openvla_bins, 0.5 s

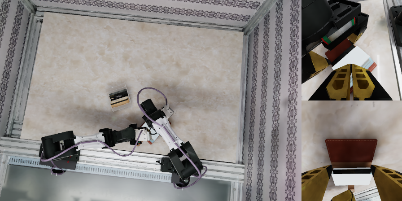R 29 119 1424, 2 17 98, 74 66 -13, 84. L -18 155 1400, 77 -7 63, 10 99 -1, 0. Camera 1451, 0 -18 -98

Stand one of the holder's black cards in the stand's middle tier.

128 128 128 128 128 128 225 125 129 131 129 128 127 0
